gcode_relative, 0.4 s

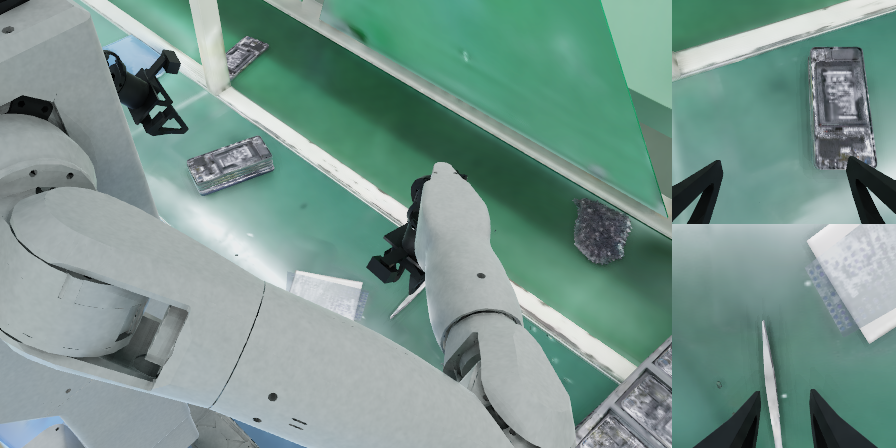R 469 -225 47, -24 1 -97, 7 100 -1, 34. L 409 330 130, 58 -21 -79, -33 -94 0, 89. Camera -64 -564 997, 45 43 -78, 69 -72 0

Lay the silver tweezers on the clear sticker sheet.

T1 G91 G1 X3.2 Y-5.1 Z-14.7 A-0.1 B0.0 C2.7 S34.0
T2 G91 G1 X0.0 Y0.0 Z0.0 A0.0 B0.0 C0.0 S89.6
